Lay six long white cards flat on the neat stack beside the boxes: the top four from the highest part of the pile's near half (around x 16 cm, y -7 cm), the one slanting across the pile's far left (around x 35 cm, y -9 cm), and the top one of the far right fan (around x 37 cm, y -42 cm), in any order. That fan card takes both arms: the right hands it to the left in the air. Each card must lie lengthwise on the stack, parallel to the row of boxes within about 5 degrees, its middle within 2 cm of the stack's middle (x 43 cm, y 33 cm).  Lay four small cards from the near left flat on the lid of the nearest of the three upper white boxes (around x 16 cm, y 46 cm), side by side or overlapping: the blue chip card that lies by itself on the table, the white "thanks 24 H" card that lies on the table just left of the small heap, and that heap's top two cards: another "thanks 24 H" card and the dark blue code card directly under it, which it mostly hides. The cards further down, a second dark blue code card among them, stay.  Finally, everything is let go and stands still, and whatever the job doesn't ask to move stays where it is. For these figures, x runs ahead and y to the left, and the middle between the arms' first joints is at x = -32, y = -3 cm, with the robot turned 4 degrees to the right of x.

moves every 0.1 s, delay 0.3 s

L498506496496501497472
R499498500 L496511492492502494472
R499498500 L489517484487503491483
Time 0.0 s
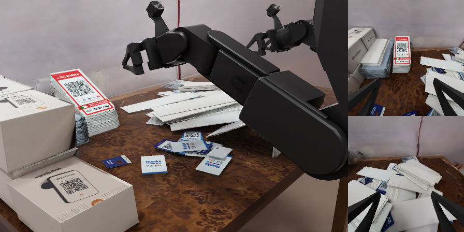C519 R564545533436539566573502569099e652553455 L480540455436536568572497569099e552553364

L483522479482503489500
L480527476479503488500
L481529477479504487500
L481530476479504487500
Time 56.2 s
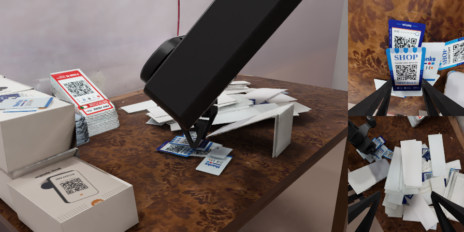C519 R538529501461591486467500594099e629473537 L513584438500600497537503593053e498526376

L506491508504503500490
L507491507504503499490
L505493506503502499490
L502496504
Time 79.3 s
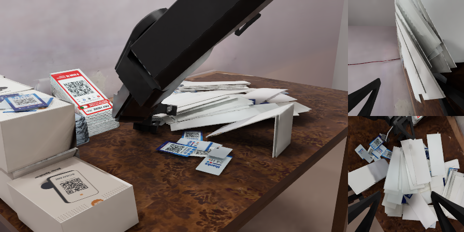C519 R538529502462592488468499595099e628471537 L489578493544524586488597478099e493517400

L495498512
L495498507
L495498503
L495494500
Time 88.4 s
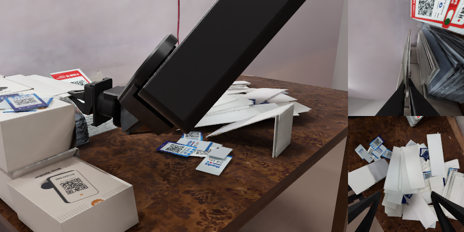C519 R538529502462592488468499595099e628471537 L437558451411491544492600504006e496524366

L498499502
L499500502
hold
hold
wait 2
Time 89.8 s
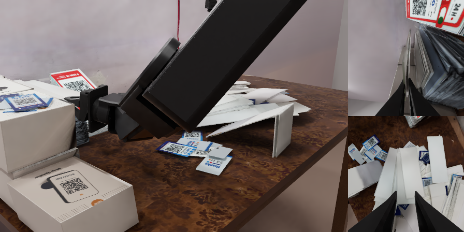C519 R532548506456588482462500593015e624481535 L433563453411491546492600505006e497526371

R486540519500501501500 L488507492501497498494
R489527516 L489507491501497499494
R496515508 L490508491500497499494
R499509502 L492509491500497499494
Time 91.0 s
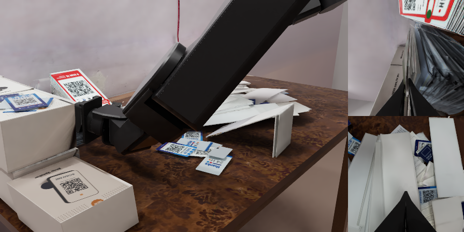C519 R524574515455587481461500592000e613493529 L430569452411491544493600506009e500528377

L497503494
L498502495
L498502495
L498502496
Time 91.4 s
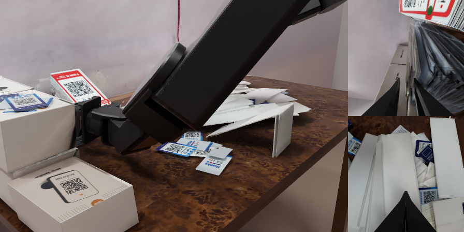C519 R524574514455587481461500592000e613493529 L430569452411491544493600507025e499528377

L498502496
L498501496
L498501496
L507501490
L519502486
L530502489501503500500
L536501499502505499500
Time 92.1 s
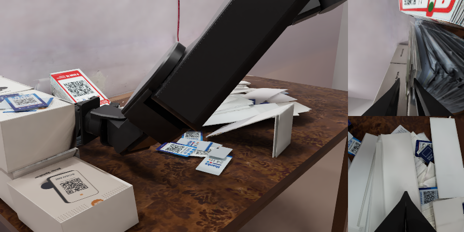C519 R524574515455587481461500592000e613493529 L428569446409491540493600505025e500528374

L528496511503506499500
L519495515503506500500
L512495514502504500500
L511496513502504500500
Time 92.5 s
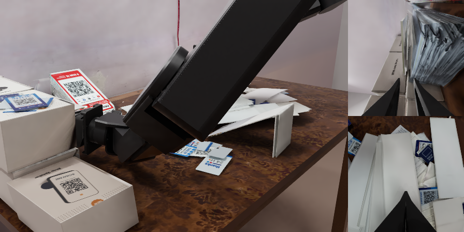C519 R524574514455587481461500592000e613493529 L434571441409492540493600504025e500529368

L512496513502504500500
L511496513502504500500
L510497511502503500500
L506499506
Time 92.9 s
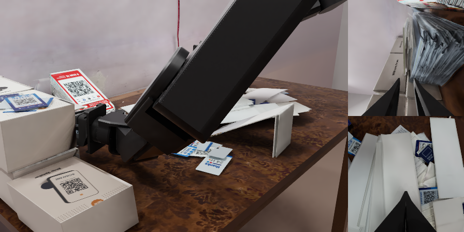C519 R524574514455587481461500592000e613493529 L435570441409492540494600505025e500529367

L504500504
L503501503
L503501503
L503501502
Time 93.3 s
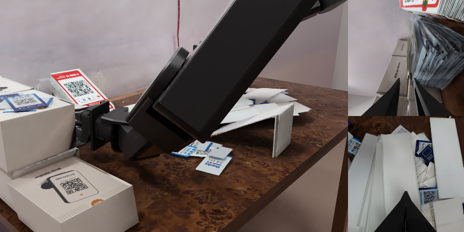C519 R524574514455587481461500592000e613493529 L436569443410491542493600506025e501529367

L502500502
hold
hold
hold
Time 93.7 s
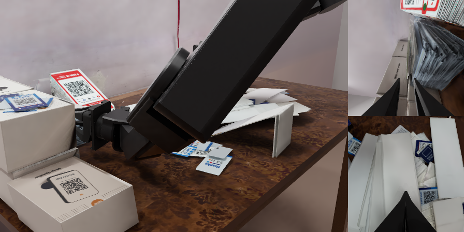C519 R524574514455587481461500592000e613493529 L437569444410491543494600507025e501529367

R505506497 L510496498499505500515
R510512494 L520490498499510500515
R514515491 L526477504499519501509
R515514490 L525467512498524501500
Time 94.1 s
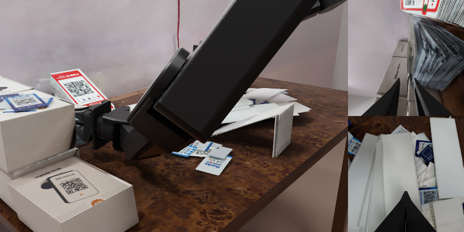C519 R524574515454587482461499592000e613494529 L438569445411492544494600507031e500528365

R513511495 L527460519499526501500
R511509498 L530458523501527500500
R509509497 L529461523500527500500
R509508497 L526459522500527501500
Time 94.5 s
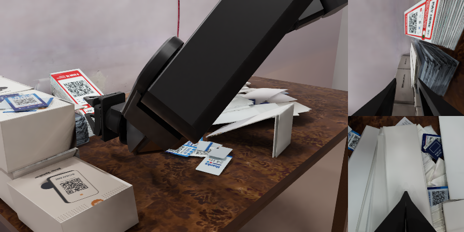C519 R528580512455587481461499592000e614497529 L451561449430494571495600504039e497521356

R508506498 L522465517500526501500
R508505498 L521472514500526501500
R508505498 L519481512499525501500
R508505498 L516484510499525501500
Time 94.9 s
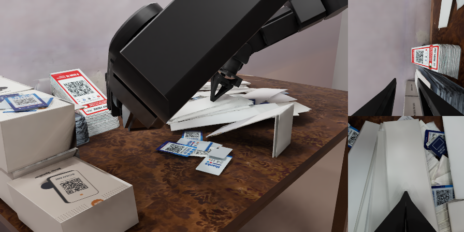C519 R529581511453586481461499592000e615498528 L465549459464495593498600505039e491512352

R508505498 L513490506498525501500
R508505498 L508496503498523502500
R507505499 L502504501497522502500e496498512
R506505500 L502507502497522501500e496502517
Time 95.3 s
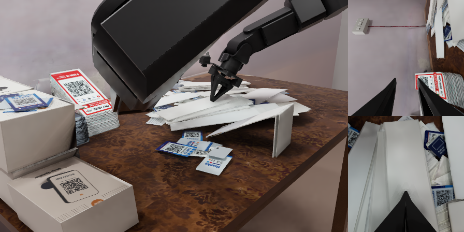C519 R529581511453586481461499592000e616498528 L478543465506495600500600505039e487507353

R505505500 L501503506499519500500
R505504500 L499500507499517501500
R504504499 L495502504499511501500
R504504499 L493504503499506501500
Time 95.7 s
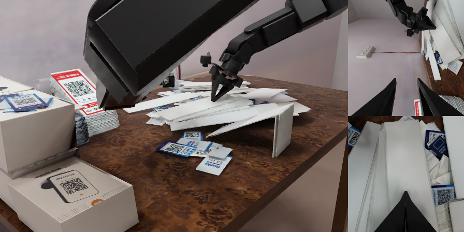C519 R529581511453586481461499592000e616498528 L486545465543498590501600502039e486507358

R504504500 L492502502
R504504500 L489499503
R504504500 L489498501
R504504500 L489499501
